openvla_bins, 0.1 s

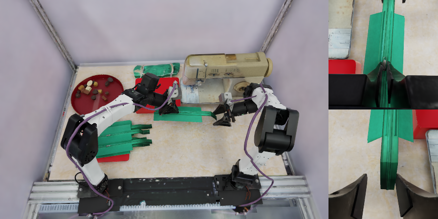R 235 42 926, -90 23 37, -1 -86 51, 49. L 57 2 903, 89 23 39, 0 87 -50, 8. Camera 954, -2 -51 -86

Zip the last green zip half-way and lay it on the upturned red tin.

128 128 128 128 128 129 142 123 121 133 127 128 128 0
